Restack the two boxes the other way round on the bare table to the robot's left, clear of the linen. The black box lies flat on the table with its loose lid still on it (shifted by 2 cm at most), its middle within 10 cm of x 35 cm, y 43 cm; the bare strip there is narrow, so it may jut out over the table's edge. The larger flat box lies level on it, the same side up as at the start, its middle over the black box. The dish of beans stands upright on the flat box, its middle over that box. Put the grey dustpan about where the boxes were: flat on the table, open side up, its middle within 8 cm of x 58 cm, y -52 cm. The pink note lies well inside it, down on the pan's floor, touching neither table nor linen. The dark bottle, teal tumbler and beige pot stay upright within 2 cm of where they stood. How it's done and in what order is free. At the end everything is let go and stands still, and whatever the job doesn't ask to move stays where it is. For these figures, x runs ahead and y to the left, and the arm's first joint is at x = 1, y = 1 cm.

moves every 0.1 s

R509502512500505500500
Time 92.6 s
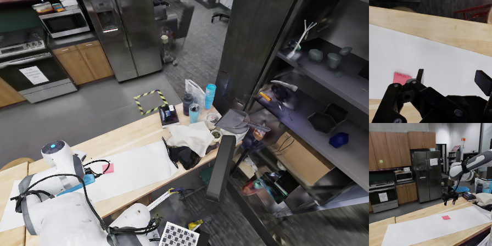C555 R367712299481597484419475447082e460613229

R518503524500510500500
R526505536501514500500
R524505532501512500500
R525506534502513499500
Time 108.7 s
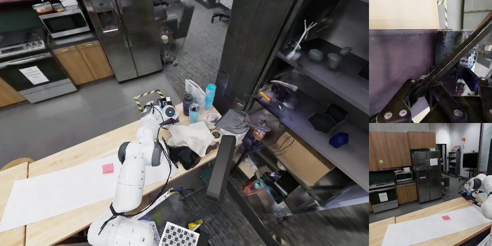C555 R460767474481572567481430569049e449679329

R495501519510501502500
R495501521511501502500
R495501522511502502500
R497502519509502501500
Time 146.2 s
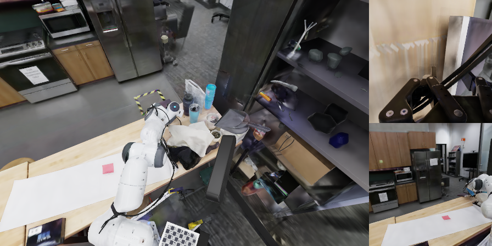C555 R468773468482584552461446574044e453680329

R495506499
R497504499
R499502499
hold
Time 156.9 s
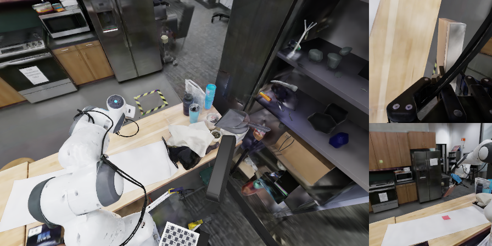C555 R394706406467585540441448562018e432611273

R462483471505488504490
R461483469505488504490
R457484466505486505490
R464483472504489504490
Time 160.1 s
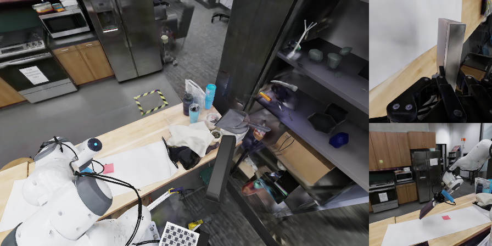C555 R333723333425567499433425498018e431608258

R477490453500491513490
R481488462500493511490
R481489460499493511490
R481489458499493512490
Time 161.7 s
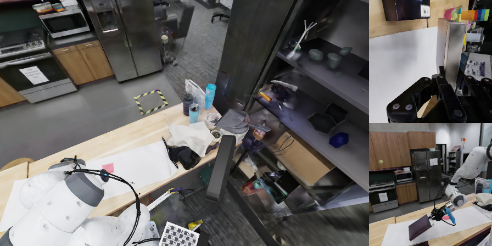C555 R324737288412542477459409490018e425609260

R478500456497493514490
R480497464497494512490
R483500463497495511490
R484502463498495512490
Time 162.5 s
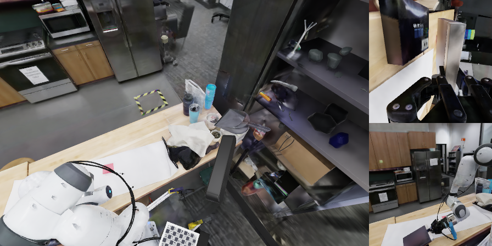C555 R324748265410529468473404491018e412615268

R498508473498500509490
R498506479498501508490
R496503483498502508490
R496501484498502508490
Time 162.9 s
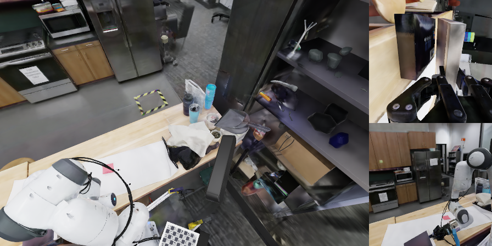C555 R327754259408526469476403492018e405619273

R496499484498501508490
R495498486498501507490
R493496489499501506490
R493495491499500505490
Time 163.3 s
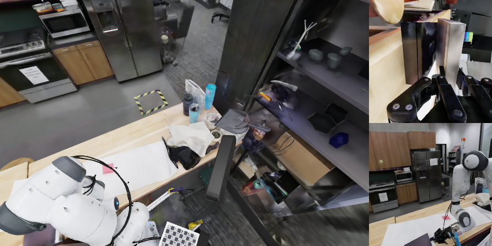C555 R329757256407523471478403493018e401622276

R492496492499500505490
R492498493498500504490
R492500494498500504490
R491502495498499504490
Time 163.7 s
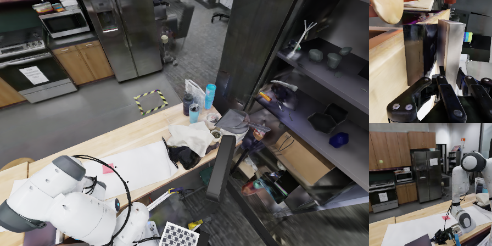C555 R329758255407522471479402493018e399623277

R491500496499499503490
R490499498499499503490
R489496499499499503490
R489495499499499504490
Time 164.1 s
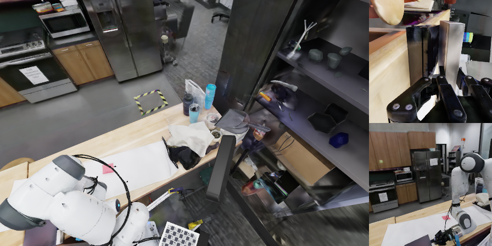C555 R330759255407522471479403493018e398625278

R489495499499499504490
R489495499499499504490
R489494499499499503490
R491494499499499503490
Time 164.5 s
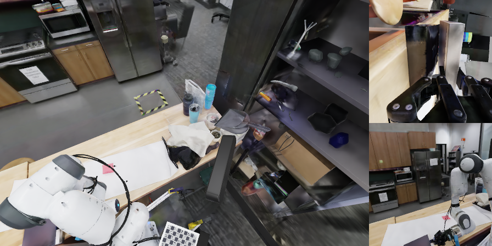C555 R328759255407521470480402493018e397626278

R494494499
R498494499
R500496499
R502497500
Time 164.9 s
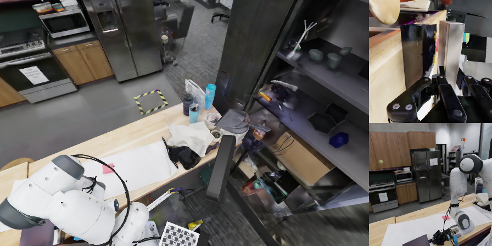C555 R326758255407519470482402494018e396626278

R502498500
R502498500
R502498500
R502498499
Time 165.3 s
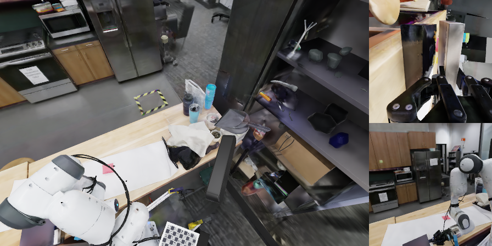C555 R326758255407519470482402493018e396626278

R501498499
R501498500
R501498500
R501498500
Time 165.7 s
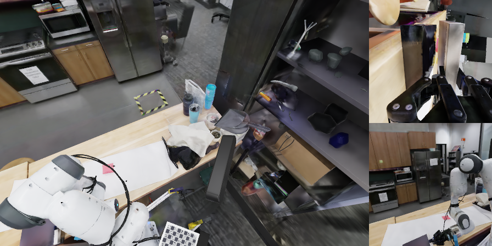C555 R326758254407519470482402494018e396626278

R501498500
R501498500
R501498500
R500498501
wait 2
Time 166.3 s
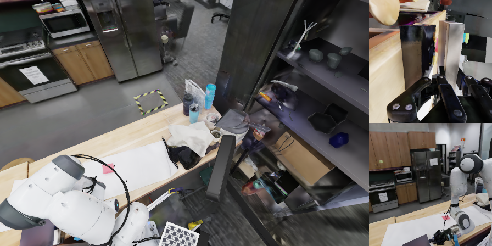C555 R327758254407519470482402494018e397626278

hold
hold
hold
hold
R500507500501500497528
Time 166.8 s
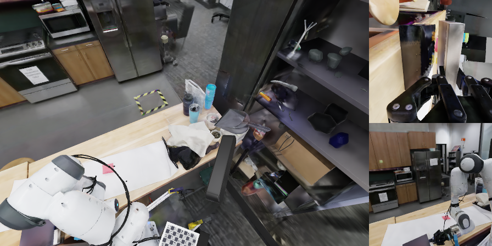C555 R327757255407519470482402494018e397625278

R499513499502500494528
R499518499503500491528
R498523499504500489520
R495525499505501488512
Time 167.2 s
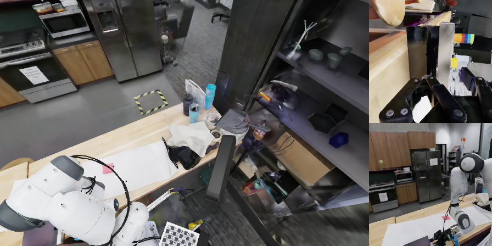C555 R328760254408524470477403492045e397625277

R494526499505501488500
R502521502504501490500
R511516505502501493500
R519510509502502494500
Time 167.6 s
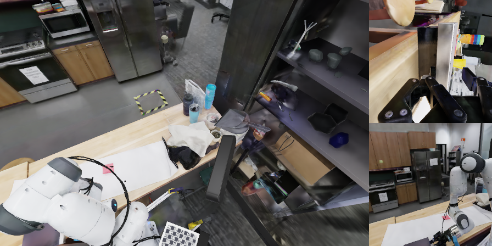C555 R328764255410531470471405490046e397624275

R525507512502502495500
R523494513503504490500
R518482514504506486500
R511468515505509481536
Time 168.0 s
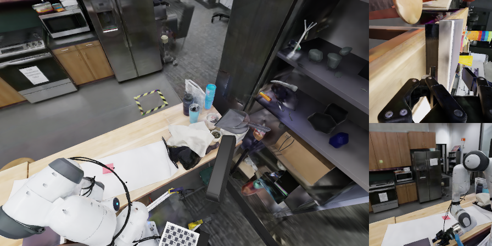C555 R334764258412539474462408490048e403620271

R506456514506510478536
R503448511506508477533
R502445510507506476525
R502445512507505476516
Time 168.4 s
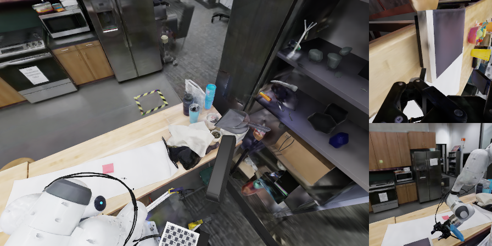C555 R334751262422560482441420489078e425609252

R500448514507504476508
R497451515507503476500
R495454515507503475500
R495470511505503482500
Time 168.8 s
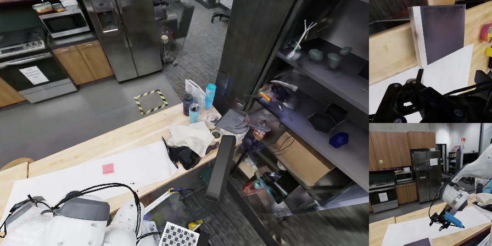C555 R334737266437576486425435485082e442608243

R496483508504503487500e513501500
R498493505503503492500
R501501503502502496500
R502505503502501497500
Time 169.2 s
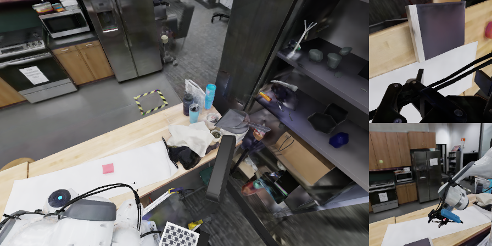C555 R333732267442581488421441486082e446608242

R501506503502501498500
R500505502
R499505502
R499505501
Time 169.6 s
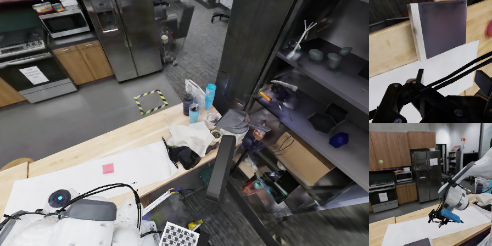C555 R334732267442581489420442486082e446608242

R499505500
R499504500
R498503500
R498501500
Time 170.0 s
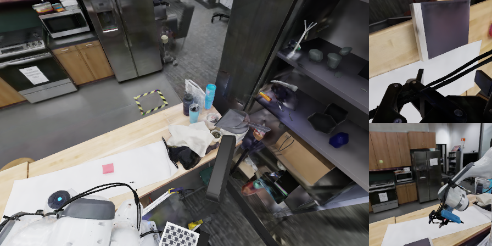C555 R334734267444582490419443485082e445608243

R497500501
R496499500
R496498500
R497498500
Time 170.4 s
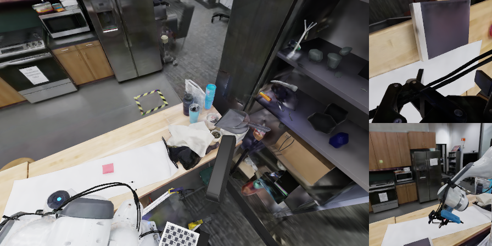C555 R334734267444582490419443485082e445608243

R498499500
hold
hold
hold
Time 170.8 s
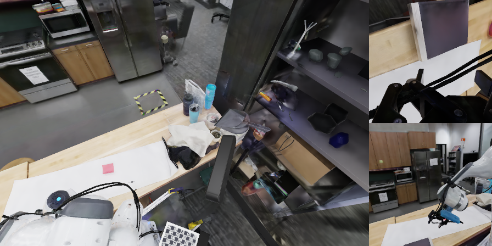C555 R333734267443582490419443486082e444608243

hold
R505503512503492498500
R510506523505485497500
R515509533507480495500
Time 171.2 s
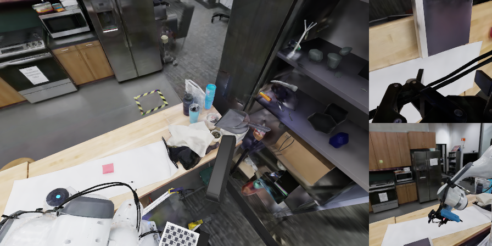C555 R333734271445583490420444478082e444608244

R520512538507477494500
R522513538507476493500
R523513536507474493500
R521513535507474493500
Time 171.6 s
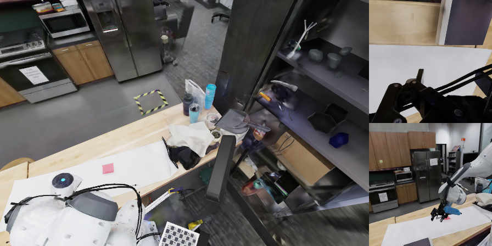C555 R339737283453587486424452457082e442608246

R520512535507474493500
R519512536507474493500
R519513536507474493500
R519513536506474493500
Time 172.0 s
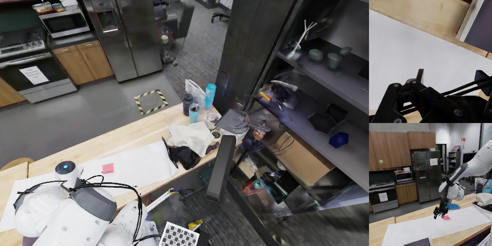C555 R343740294461591484434461436082e438607249

R520513536506474492500
R520513536506474492500
R520512537506474492500
R521512537506473492500
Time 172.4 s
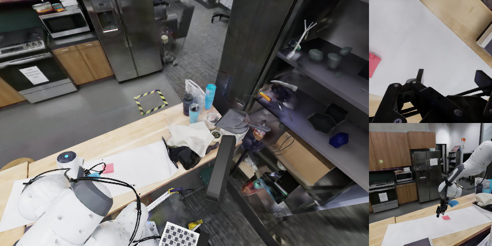C555 R348743305471594484449471419082e433608254

R521512537506473492500
R522512537507474492500
R522512537507474492500
R522512536506474491500
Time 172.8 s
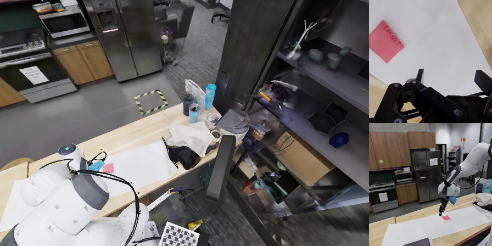C555 R352746317480597488468482407082e428609260

R523511536506474491500
R523511537506474491500
R523511538506474491500
R519508526504481493500
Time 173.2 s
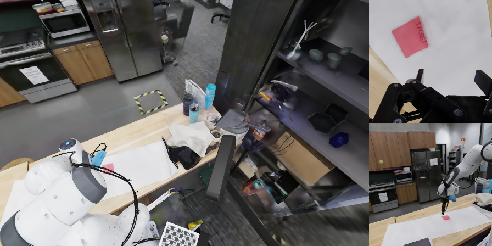C555 R356749328489599492489491401082e424610265

R518507524504483493500
R517505522503483494500
R517504522504483494500
R515503517503488495500
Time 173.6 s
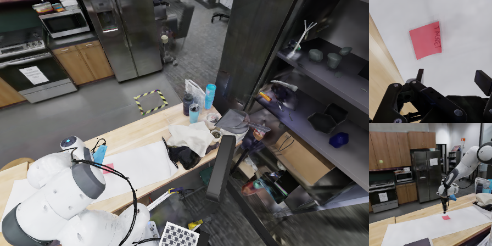C555 R359751334493600495503496400082e422612268

R514503515502489495500
R513503513502490495500
R513502513502490496500
R513502513502491496500
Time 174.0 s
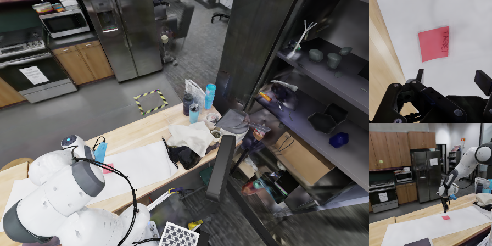C555 R360752338496600497511498401082e420612270

R513502512502492496500
R513502512503492496500
R512502512503492496500
R511501510502493497500
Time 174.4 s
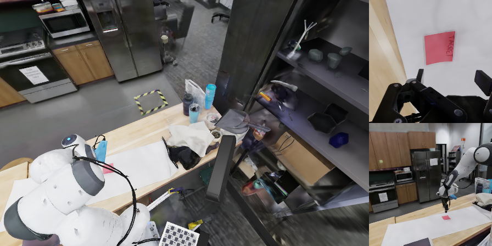C555 R362753341498600499517499401082e420613271

R510500508501495498500
R509500506501496498500
R509499504501497498500
R508499503501497498500
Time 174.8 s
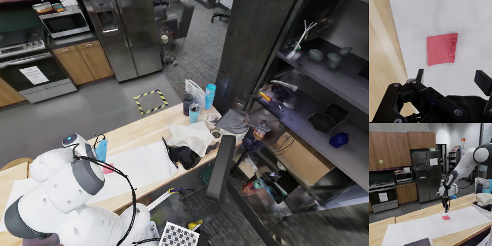C555 R362753342499600499519500402082e419613271

R508499503501497498500
R507499502
R505499500
R503499499
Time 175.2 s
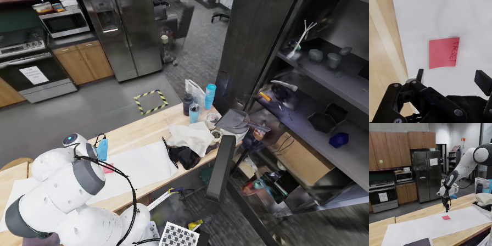C555 R364753343500600500521500402082e419613271

R501499497
R500499497
R500499497
R501499497
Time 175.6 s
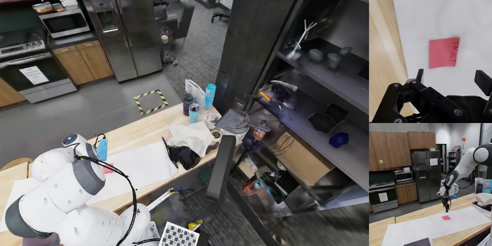C555 R364753343500600500521500402082e420613271

R501499497
R502499498
R502499498
R502499498
R501499498
R501499498
R500499498
R500498498
R500498499
hold
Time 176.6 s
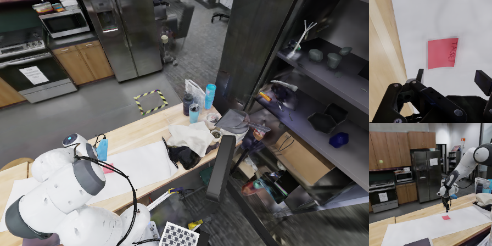C555 R364753342500600500521500402082e420613271

hold
hold
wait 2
R500516500
R501531501
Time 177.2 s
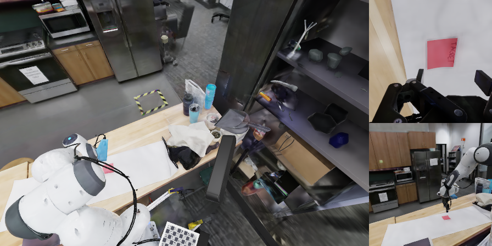C555 R365753342501600500521500402082e420613271

R501545502
R499541504
R498543506
R496540507
